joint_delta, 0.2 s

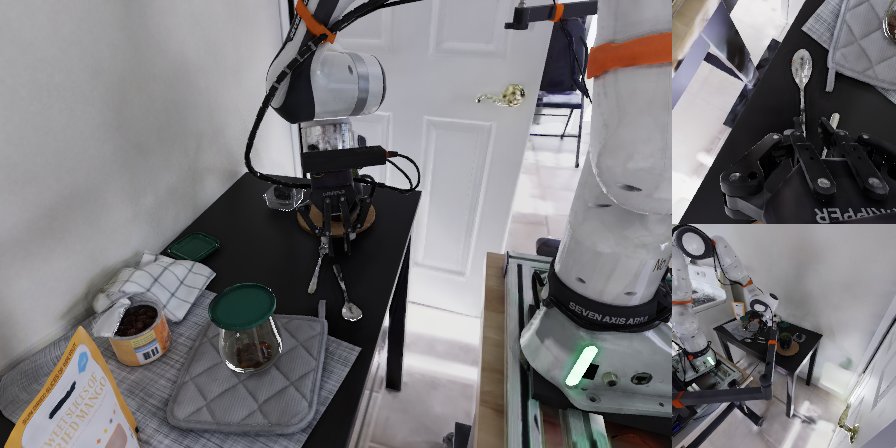R joints -12 13 -10 -140 23 132 20, 382 -99 78, -20 35 -91, 87 49 0, 24. Camera 168 501 541, 29 -79 -54, -95 -32 -4

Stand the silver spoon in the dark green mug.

R500532505504519525483500
